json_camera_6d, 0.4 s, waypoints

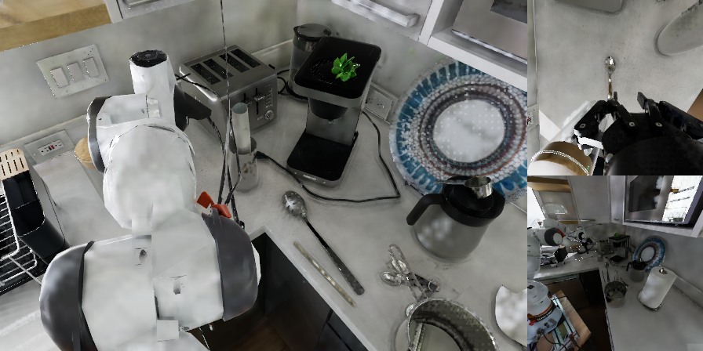R -247 -41 938, -7 56 83, 77 56 -31, 50. Camera 802, 0 -66 -75
{"arm": {"position": [-0.247, -0.041, 0.938], "rotation": [0.639, -0.614, 0.463, 0.766, 0.561, -0.314], "gripper": 0.050}}

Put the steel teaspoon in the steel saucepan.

{"arm": {"position": [-0.248, -0.073, 1.031], "rotation": [0.647, -0.613, 0.454, 0.762, 0.547, -0.347], "gripper": 0.050}}
